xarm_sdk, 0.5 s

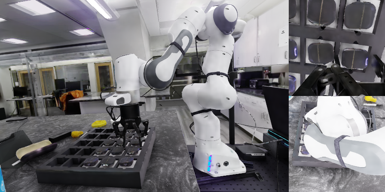R 326 146 82, 1 0 -100, -100 -4 -1, 56. Camera 197 733 349, 11 -99 -13, -99 -10 -8
arm.set_servo_cartesian([325.7, 146.4, 82.3, -179.5, 0.2, -87.6])
arm.set_gripper_position(530)

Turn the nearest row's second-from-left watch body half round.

arm.set_servo_cartesian([325.3, 152.3, 68.7, -180.0, 0.0, -89.1])
arm.set_gripper_position(529)
